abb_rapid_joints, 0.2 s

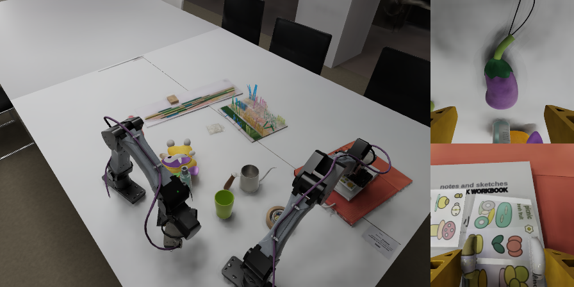R joints -8 137 105 -15 5 6, 605 -407 54, 65 -18 -74, -27 -96 0, 66. L joints -98 114 82 -72 -13 45, -3 -5 68, 25 19 -95, -59 80 0, 75. Camera -357 -445 956, 57 45 -69, 62 -78 0
T_ROB_R: MoveAbsJ [-7.8,137.0,104.7,-15.5,5.3,6.1], vmax, fine, tool0;
T_ROB_R: g_MoveTo 65.8;
T_ROB_L: MoveAbsJ [-97.6,113.7,82.4,-71.7,-12.9,44.8], vmax, fine, tool0;
T_ROB_L: g_MoveTo 74.6;

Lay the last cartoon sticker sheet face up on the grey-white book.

T_ROB_R: MoveAbsJ [-7.8,137.3,104.0,-15.5,4.9,5.6], vmax, fine, tool0;
T_ROB_R: g_MoveTo 58.3;
T_ROB_L: g_MoveTo 73.6;
